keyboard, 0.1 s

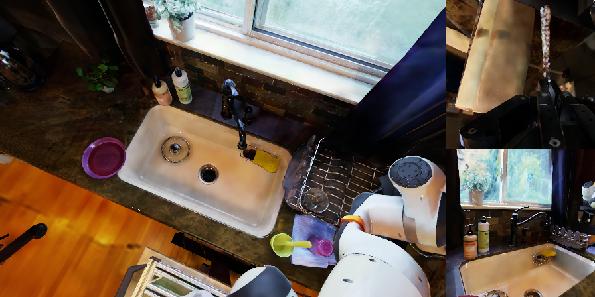R 652 643 58, 77 63 -12, 7 10 99, 7. Camera 912, 1 94 33, 100 -1 0

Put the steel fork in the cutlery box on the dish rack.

> a3 f14 s1 x7
